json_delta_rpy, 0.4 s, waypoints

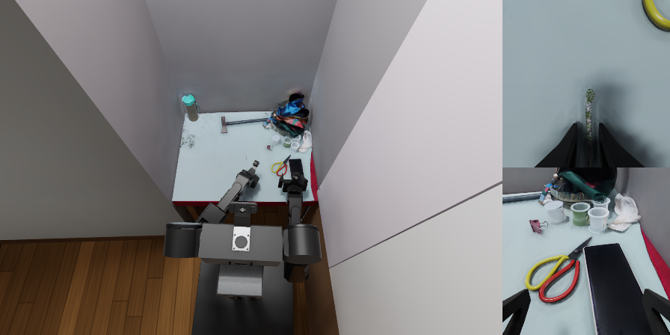R 438 -230 84, 94 0 -35, -2 -100 -4, 99. L 448 -21 14, 44 -24 -86, -48 -88 0, 19. Camera -189 -35 1363, 46 2 -89, 4 -100 0

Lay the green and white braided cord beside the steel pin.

{"right": {"position": {"x": 0.1, "y": 0.0, "z": 0.2}, "rotation": {"roll": 0.0, "pitch": -0.1, "yaw": 0.0}}, "left": {"position": {"x": 2.0, "y": 0.1, "z": 0.0}, "rotation": {"roll": -0.2, "pitch": 0.1, "yaw": -0.4}, "grip": 0.00}}
